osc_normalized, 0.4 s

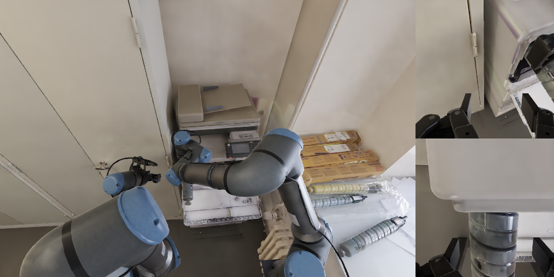R 526 105 32, 0 0 -100, 5 -100 0, 80. L 468 267 134, 62 -25 -75, -37 -93 1, 58. Camera -106 16 983, 69 -3 -72, -5 -100 0

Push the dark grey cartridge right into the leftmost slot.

[-0.003, 0.004, 0.032, 0.000, 0.000, 0.000, -0.83, 0.000, 0.000, 0.000, 0.000, 0.000, 0.000, -0.32]
